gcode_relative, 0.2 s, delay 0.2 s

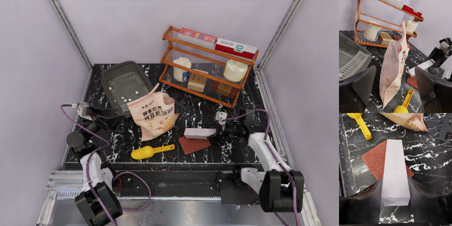R 205 -174 114, 25 86 -44, 96 -26 3, 41. L 229 246 264, 73 -66 18, -67 -63 41, 74. Camera -174 4 948, 51 2 -86, 1 -100 -2

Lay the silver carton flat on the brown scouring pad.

T1 G91 G1 X-4.4 Y1.8 Z-1.7 A0.7 B0.4 C0.7 S0.0
T2 G91 G1 X0.0 Y0.0 Z0.0 A0.0 B0.0 C0.0 S74.5
